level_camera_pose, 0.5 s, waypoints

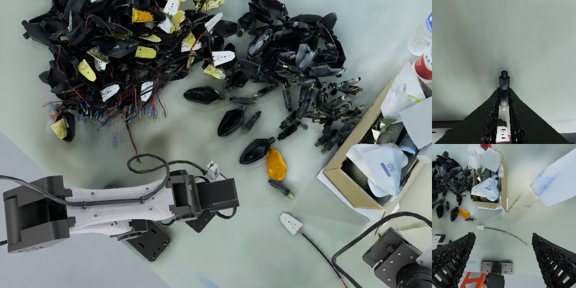R 312 745 -8, 28 89 37, 77 2 -63, 94. L -49 1034 95, 4 100 0, 75 -3 -66, 15. Camera 1052, 0 97 24, 100 0 0
R578686248528589537577502437094 L488759274504600500575497434015

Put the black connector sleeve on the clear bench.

L488758276505600505576499435000
